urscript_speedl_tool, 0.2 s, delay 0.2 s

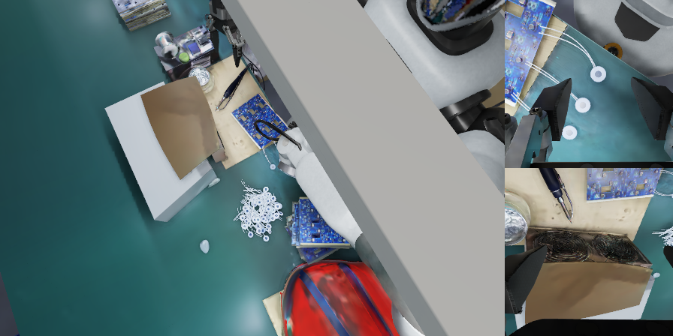R -72 694 483, 1 91 -42, 62 -33 -71, 97. L 131 855 264, 10 95 29, 89 4 -45, 54. Camera 912, 0 97 24, 100 0 0

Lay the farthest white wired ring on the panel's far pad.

speedl(in_tool([0.000, 0.000, 0.000, 0.00, 0.00, 0.00]), a=5) # right
rq_move(1) # right
speedl(in_tool([-0.030, -0.034, -0.112, -0.15, -0.07, 0.16]), a=5) # left
rq_move(0) # left
